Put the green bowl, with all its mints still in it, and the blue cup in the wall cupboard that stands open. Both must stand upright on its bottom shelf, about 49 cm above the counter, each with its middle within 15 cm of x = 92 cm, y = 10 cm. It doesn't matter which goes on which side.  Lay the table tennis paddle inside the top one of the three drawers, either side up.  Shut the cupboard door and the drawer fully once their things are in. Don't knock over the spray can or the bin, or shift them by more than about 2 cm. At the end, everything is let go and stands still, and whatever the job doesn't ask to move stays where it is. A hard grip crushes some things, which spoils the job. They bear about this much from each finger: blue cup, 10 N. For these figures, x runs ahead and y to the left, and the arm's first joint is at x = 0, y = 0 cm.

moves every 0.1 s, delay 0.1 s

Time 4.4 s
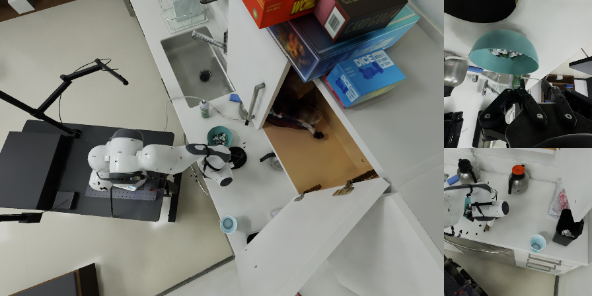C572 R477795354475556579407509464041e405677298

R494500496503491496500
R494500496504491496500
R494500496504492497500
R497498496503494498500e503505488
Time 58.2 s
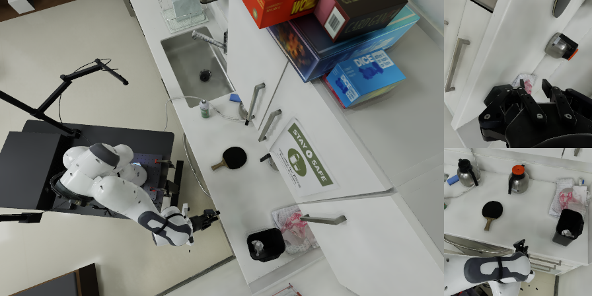C572 R489789244580552528525427564043e381667279

R499530474511505501500
R500523479510504500500
R500525478510503500500
R501527477510504500500
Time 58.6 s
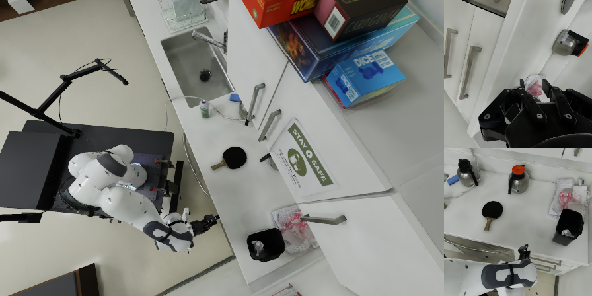C572 R488798238579554528530424558043e385672273

R501531474511504500500
R502524479509504499500
R502526478510504500500e516524478
R502528476510504500500e516526478
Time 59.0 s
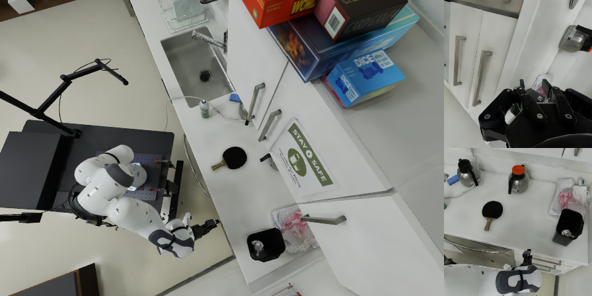C572 R488808233579554529535421551043e390678266

R502531474511504501500
R503524480509503500500
R503527480509503500500
R503529479509504501500
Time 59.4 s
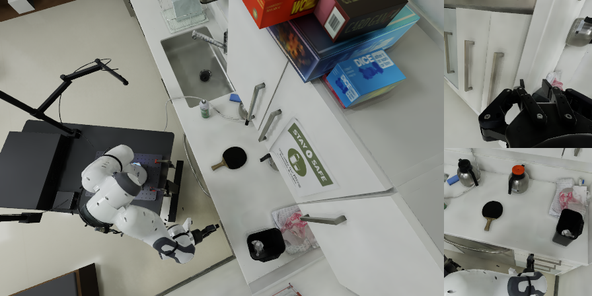C572 R487818227578555530540419543043e394686259

R503532476510505501500
R503524480509504500500
R503526479509504500500
R503528478510504500500
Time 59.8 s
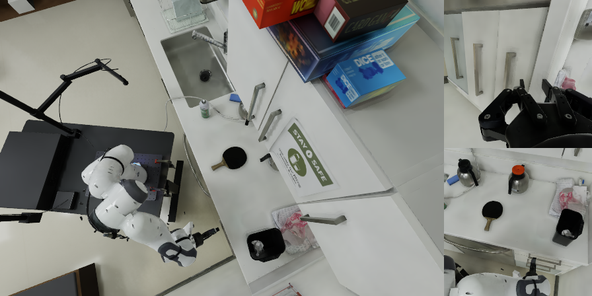C572 R487829222577556531545418536043e398694254

R503532475511504501500
R503523479509503500500
R509525482508503499500
R515527485508503499500
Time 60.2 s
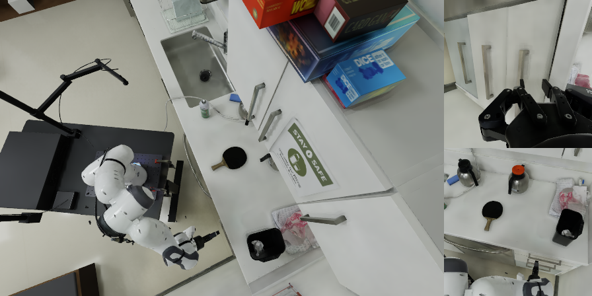C572 R487840216575557532551418527043e401704249

R514519489507503498500
R519516496505502498500
R523512502504501497500
R526509505503500497500
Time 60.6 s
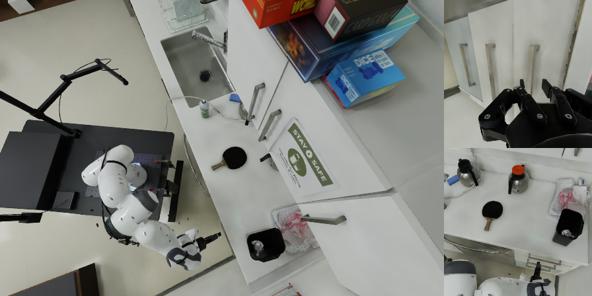C572 R489847215575557532552418523043e403711247

R522504503502501497500
R519503501502501497500
R516502499501502498500
R515501498501503498500
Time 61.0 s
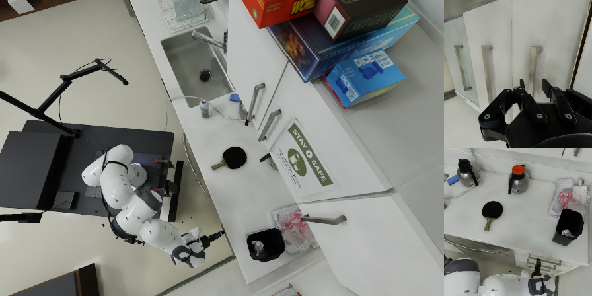C572 R495851217575556535551417523043e406716247

R513500498501503498500
R513499498501503498500
R513499497501503498500
R513500497501503498500
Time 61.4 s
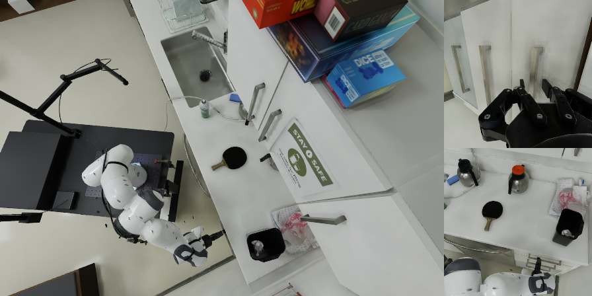C572 R497853219575556535551417523043e407718248

R513500497501504498500
R512500497501504498500
R510498496501504498500
R508496495501504498500
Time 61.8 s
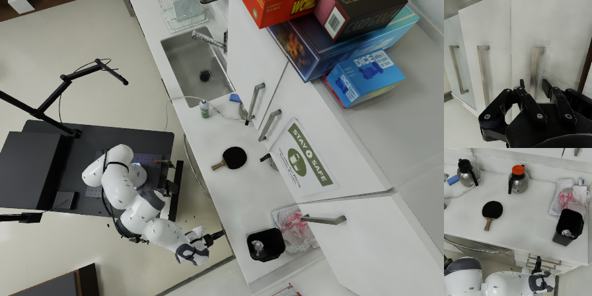C572 R499854219575555536550417523043e408720248

R506495494500504498500
R506494494500504498500
R506494494500503498500
R506494495500503498500
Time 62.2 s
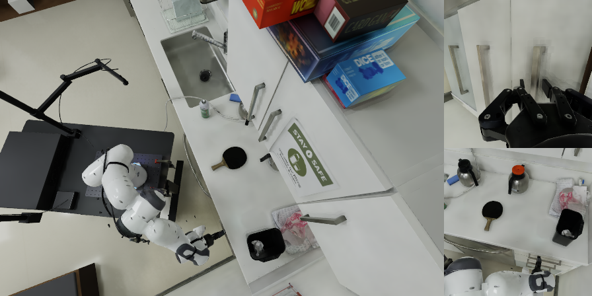C572 R500854219576555535550417523043e408721248

R504494496
R502496497
R501497499
R500498500
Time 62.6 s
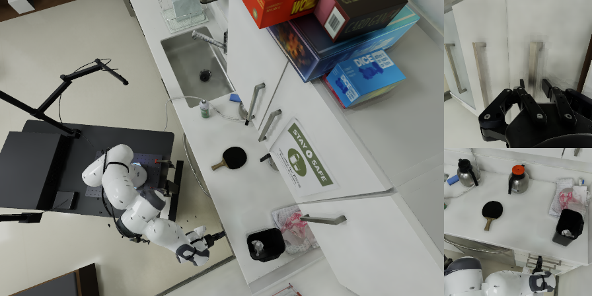C572 R501853218577554533550416521043e408721248

hold
hold
hold
hold
hold
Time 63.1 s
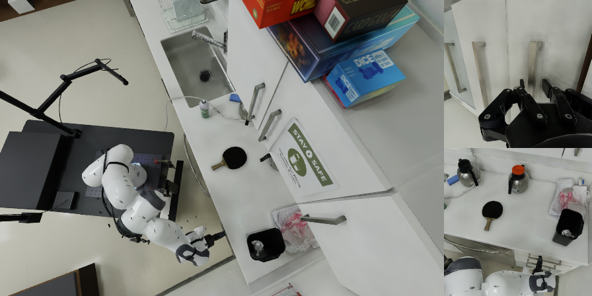C572 R501853218577554533550416522043e408721248

hold
hold
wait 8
R498499501501500500460
R499499501501500500460
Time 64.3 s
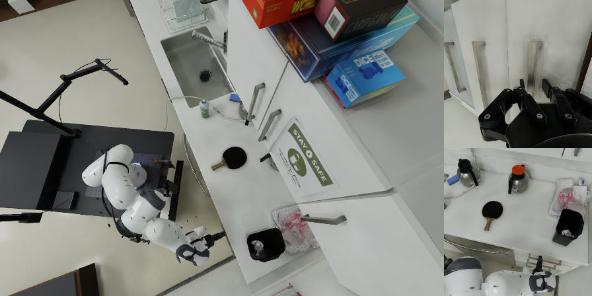C572 R501853218577554533550416522041e408720248

R499499501501500500461
R499499500501500500470
R501498500501500500479
R502496501501500499483
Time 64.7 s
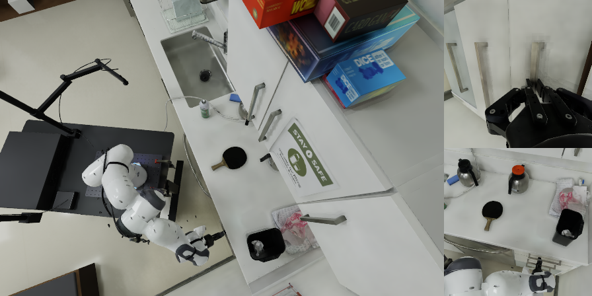C572 R500854218577555533551417522017e408720248

R490496495501500499483
R477496490501500499483
R464496484
R451496478
R448496477
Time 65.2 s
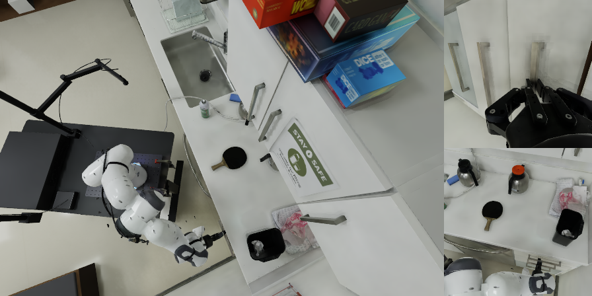C572 R497854217577555533550416522017e407720247

R445496475
R444496475
R449496477
R449496477
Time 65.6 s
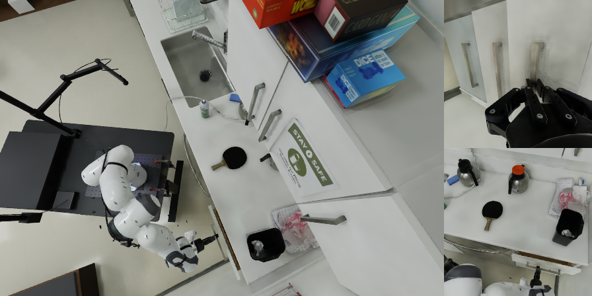C572 R484854211577554533550416521017e402717244

R448496477
R452496479
R450496478
R448496477
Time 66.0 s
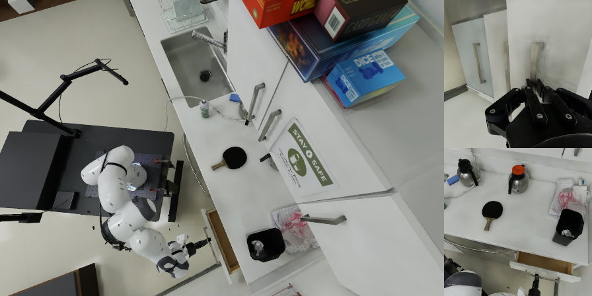C572 R472854206578554533550416521017e397716241

R451496478
R449496477
R448496477
R451496478
